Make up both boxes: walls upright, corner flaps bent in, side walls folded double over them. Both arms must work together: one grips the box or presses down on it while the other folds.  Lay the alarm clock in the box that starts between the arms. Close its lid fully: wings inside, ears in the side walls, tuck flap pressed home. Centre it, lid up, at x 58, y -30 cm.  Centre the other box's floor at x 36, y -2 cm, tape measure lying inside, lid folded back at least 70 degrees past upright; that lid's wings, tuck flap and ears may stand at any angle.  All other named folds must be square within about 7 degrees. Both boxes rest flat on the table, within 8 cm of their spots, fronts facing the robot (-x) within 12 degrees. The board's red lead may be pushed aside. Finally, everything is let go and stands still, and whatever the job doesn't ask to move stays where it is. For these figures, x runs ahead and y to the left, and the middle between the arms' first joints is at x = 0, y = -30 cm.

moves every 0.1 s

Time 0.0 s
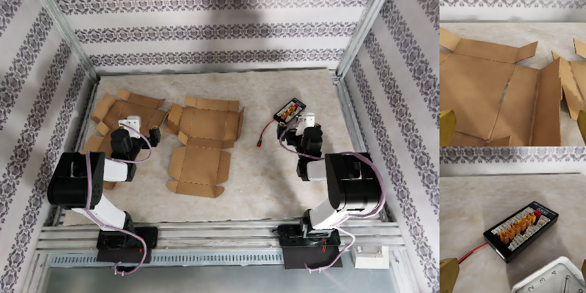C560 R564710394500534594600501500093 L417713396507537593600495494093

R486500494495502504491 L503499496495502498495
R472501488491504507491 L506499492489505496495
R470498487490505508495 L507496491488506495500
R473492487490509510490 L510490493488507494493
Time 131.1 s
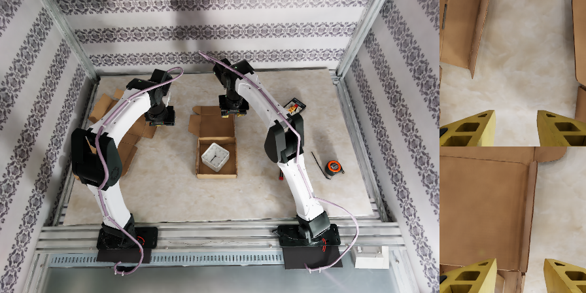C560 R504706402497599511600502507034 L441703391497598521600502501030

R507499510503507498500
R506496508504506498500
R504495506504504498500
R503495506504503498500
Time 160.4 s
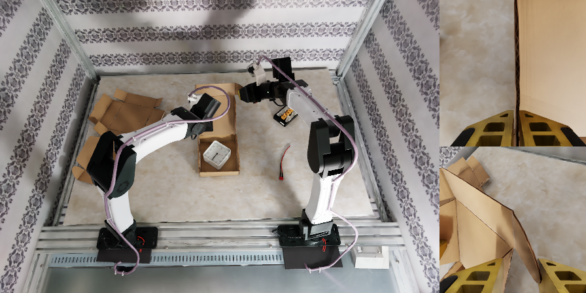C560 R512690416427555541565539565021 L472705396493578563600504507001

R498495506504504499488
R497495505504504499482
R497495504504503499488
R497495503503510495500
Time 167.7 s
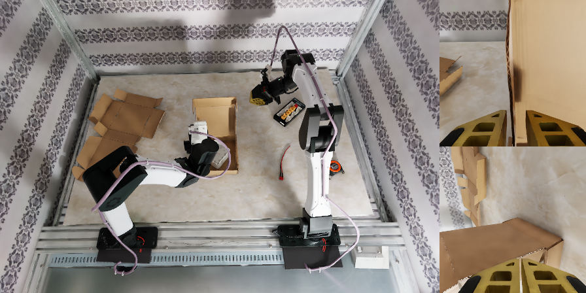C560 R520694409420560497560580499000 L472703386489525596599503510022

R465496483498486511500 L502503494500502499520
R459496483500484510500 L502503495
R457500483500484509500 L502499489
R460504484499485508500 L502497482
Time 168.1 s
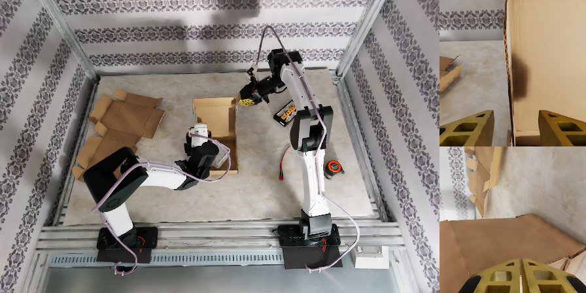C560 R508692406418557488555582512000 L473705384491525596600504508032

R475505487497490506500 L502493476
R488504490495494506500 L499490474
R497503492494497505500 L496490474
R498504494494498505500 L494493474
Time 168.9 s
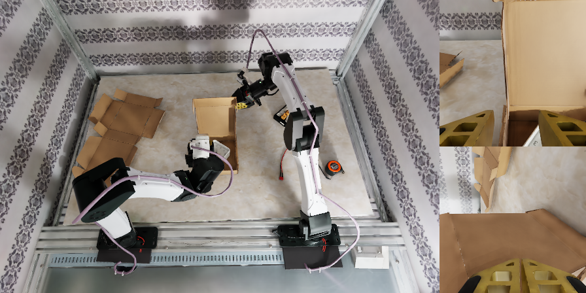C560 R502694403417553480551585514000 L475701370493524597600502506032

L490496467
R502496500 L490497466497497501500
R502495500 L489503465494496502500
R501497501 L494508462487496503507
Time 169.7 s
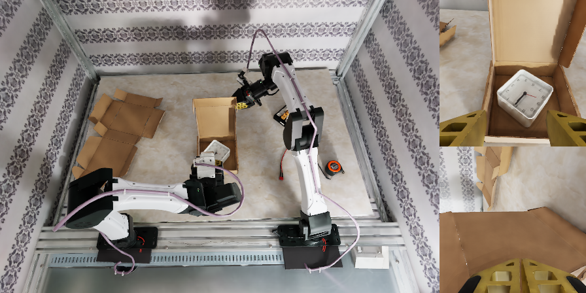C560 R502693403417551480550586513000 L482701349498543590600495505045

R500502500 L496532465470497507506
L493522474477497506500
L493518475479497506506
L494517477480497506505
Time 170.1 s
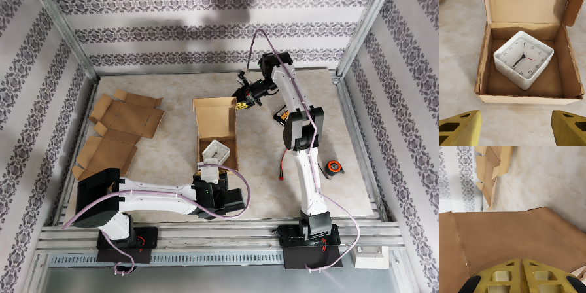C560 R502693403417551480550586513000 L485707342498560580600496506053

L498515477480498505500
L494511482485498505500
L492510484486498506505
L493509485487498506505
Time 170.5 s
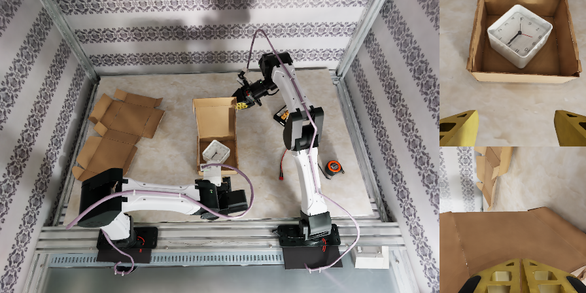C560 R502693403417551480550586513000 L487710338498570572600496506058

L495508485488498506500
L494507485489498506500
L493506486489498506500
L492506486489498506500
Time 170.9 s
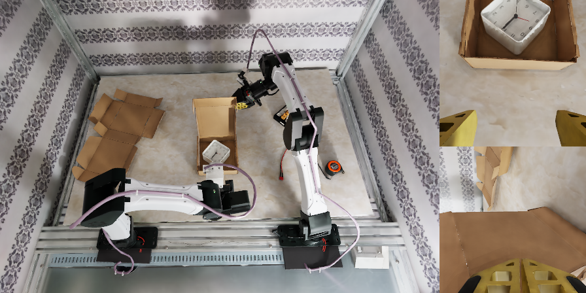C560 R502693403417551480550586513000 L488712335499575566600496506059

L493506487490498506500
L491505489491498507500
L490503491493498507500
L489501493495498507500
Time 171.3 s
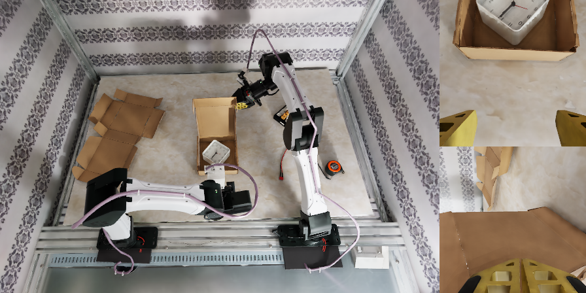C560 R502693403417551480550586513000 L489713333499578563600496506059

L488501494496498506500
L488501495496498506500
L488500495496498506500
L489500496497498506500
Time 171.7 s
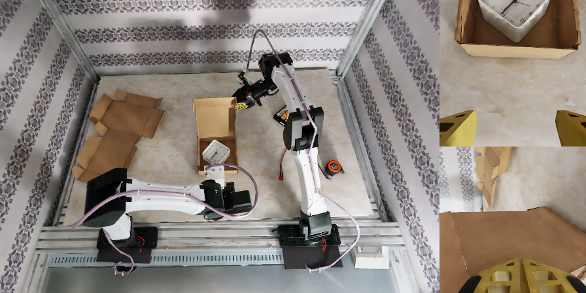C560 R502693403417551479550586513000 L489713333499579561600497507059

L490500497498498506500
L490502498498499506500
L491502498499500505500
L495500499
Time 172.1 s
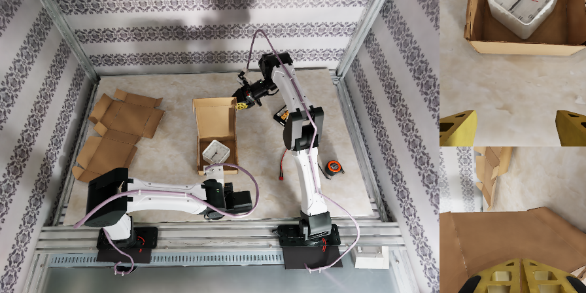C560 R502693403417551480550586513000 L487713332494580560600502508059

L497500500
hold
hold
hold
R496502491494501497500
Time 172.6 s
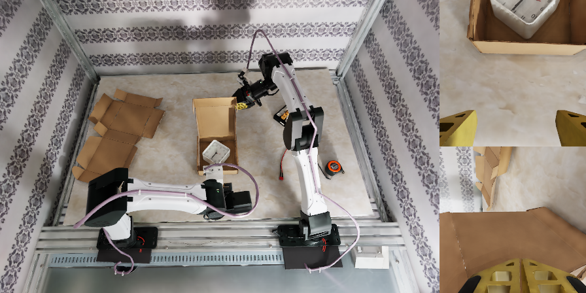C560 R502694403417552479550586513000 L486713332493580560600502508059

R493505482488502493500
R496500471489503493500
R496488462496502494500
R498476458505503494500
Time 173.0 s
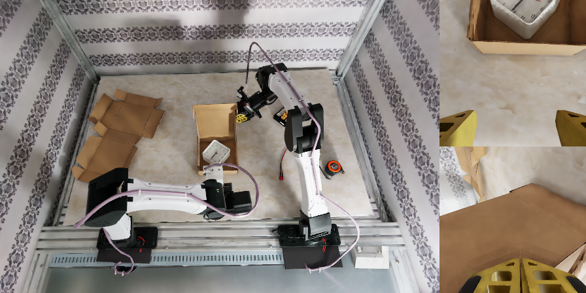C560 R503702392421554471558581495000 L486713332493580560600502508059

R498470463513504495500
R497478467516506494500
R497490470515507493500
R497501474514507492500
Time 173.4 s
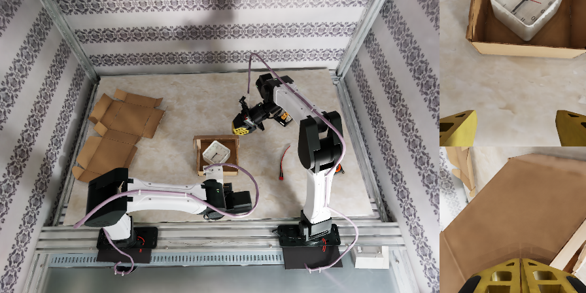C560 R503699377425563478565576498000 L486713332493580560600502508059

R497506478514507492500
R498506486514507493500
R498504492514506495500
R497503498513506496500
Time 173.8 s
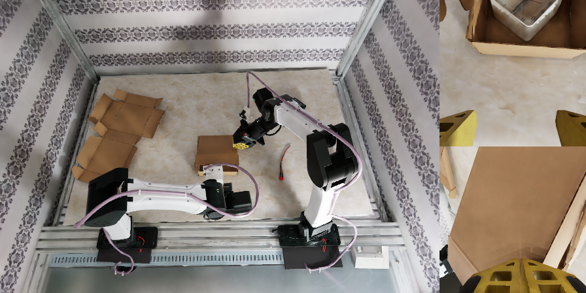C560 R504706367431570485571570499000 L486713332493580560600503508059

R497503498513505497500
R497504498512505497500
R497504498512504497500
R497505500512504497500
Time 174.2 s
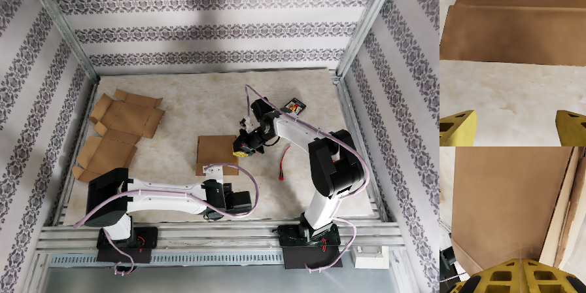C560 R504712363434575490575566499000 L486713332493580560600503508059

R497506501513504497500 L502499501
R497507503513504497500 L501499501
R496505506513504497500 L501499501
R495499510512503499500
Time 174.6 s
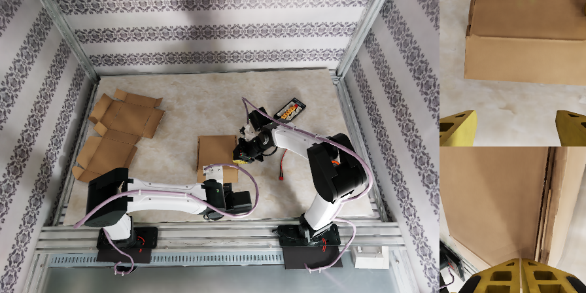C560 R504719360439579495579561500000 L486713332493580560600502508059

R495496511511503499500
R496495511511503500500
R496497509510502500500
R497500508509502499500
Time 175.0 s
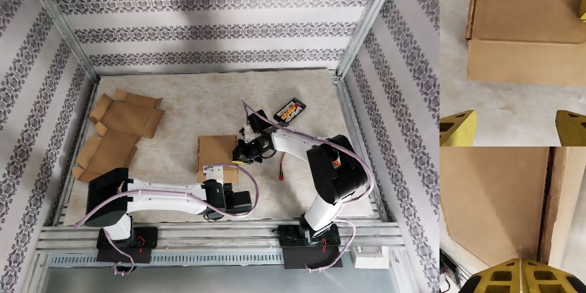C560 R504720361439579499579561501000 L486713332494580560600502508059

R497500507508502498500
R498503506507501498500
R499505506506501498500
R500507505506501498500
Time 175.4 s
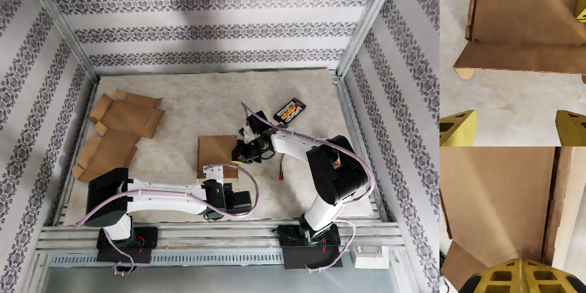C560 R503720361438578501578562502000 L486713332494580560600502508059

R500506505506501498500
R500506505505501497500
R500506505505501497500
R501506505504501497500
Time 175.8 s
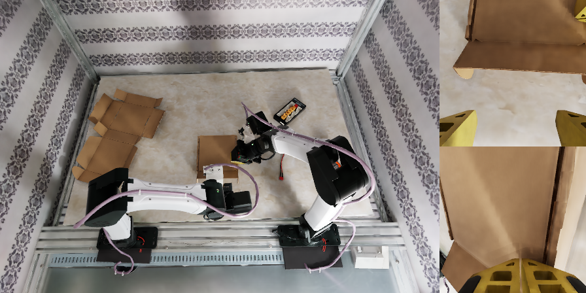C560 R503720361437578502578563502000 L486713332494580560600502508059

R502506504504501496500
R502506504504501496500
R502506504504501496500
R502506504503501496500
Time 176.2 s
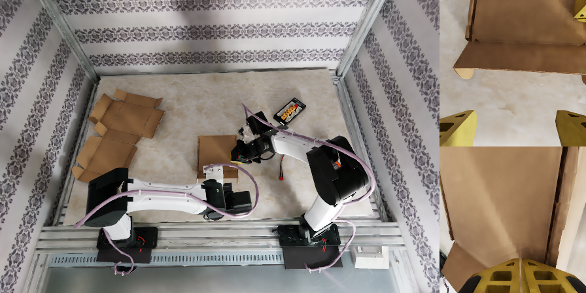C560 R502720361437578502578563503000 L486713332494580560600502508059

R503506504503501496500
R503506504503501496500
R503506504503501496500
R503506504503501496500
R503506504503501496500
R503506504503501496500 L500498511500501500500
R503506504503501496500 L500497523500502500500
R503506504503501496500 L500498532500504500500
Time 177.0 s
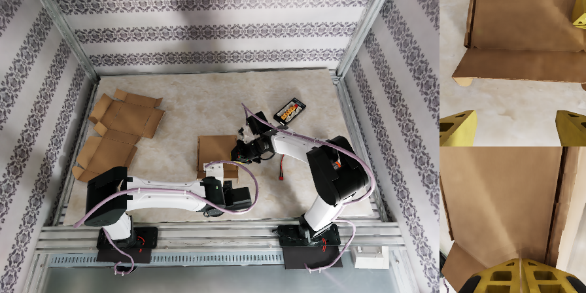C560 R502720361437578502578563503000 L486713335494580560600503507059

R503506504503501496500 L500499536500505499500
R503506504503501496500 L503506532499506499500
R503506504503501496500 L506511528499506499500
R503506504503501496500 L508515514498505499500
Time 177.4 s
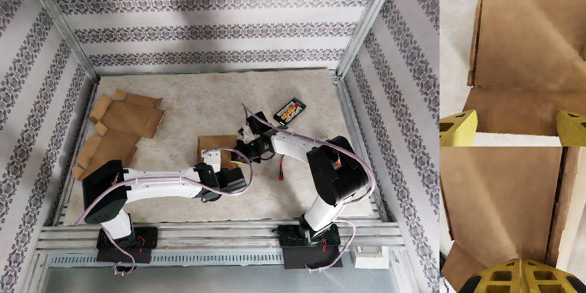C560 R502720361437578502578563503000 L484713346494579562600504505059

R503506504503501496500 L509518502498504498500
R503506504503501496500 L509522493497503499500
R503506504503501496500 L507524491496502499500
R503506504503501496500 L507525491496501499500
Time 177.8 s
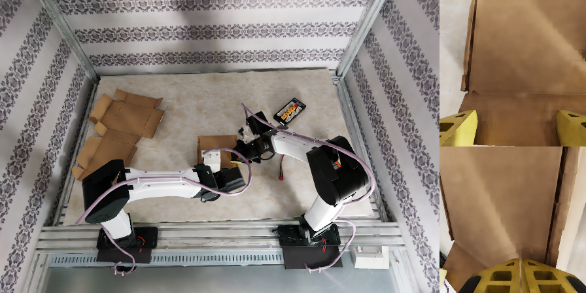C560 R502720361437578502578563503000 L484716347496578562600503503059

R503506504503501496500 L507528491496501499500
R503506504503501496500 L507530493496501499500
R503506504503501496500 L506530494496500499500
R503506504503501496500 L506525495496500500500
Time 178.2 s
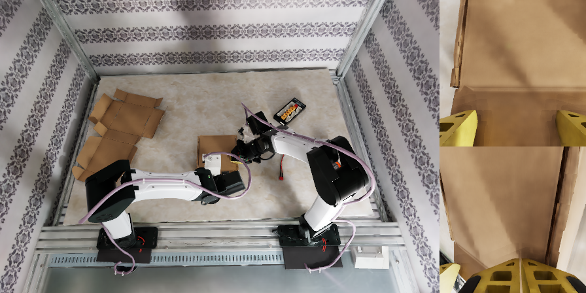C560 R502720361437578503578563503000 L485720346496578562600503502059

R503507503503501496500 L505525494496500500500
R503507503503501496500 L505525493496500500500
R503507503502501496500 L504526492496500500500
R503508503502501496500 L504526492496500500500
